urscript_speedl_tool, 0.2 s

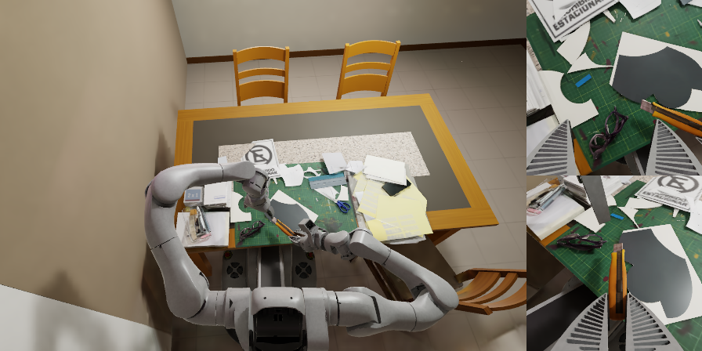R 140 1282 470, -43 81 40, 71 3 71, 25. L -16 1226 563, 2 99 11, 92 2 -38, 118. Camera 1359, 0 85 52, 100 0 0

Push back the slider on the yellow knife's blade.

speedl(in_tool([0.140, -0.169, 0.090, -0.18, 0.01, 0.22]), a=5) # right
rq_move(255) # right
speedl(in_tool([-0.087, -0.235, -0.024, 0.07, 0.05, -0.65]), a=5) # left
rq_move(0) # left
